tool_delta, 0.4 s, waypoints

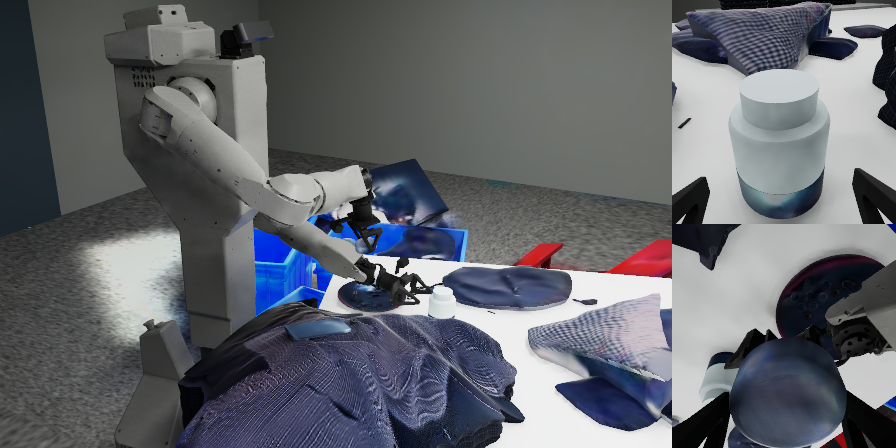R 94 722 1814, 13 98 16, -39 -10 92, 66. L 275 914 1834, 84 15 -53, -53 0 -85, 89. Camera 994, 0 34 94, 100 0 0

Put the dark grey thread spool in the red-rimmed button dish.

R497504509500500500486 L513421392492462503501
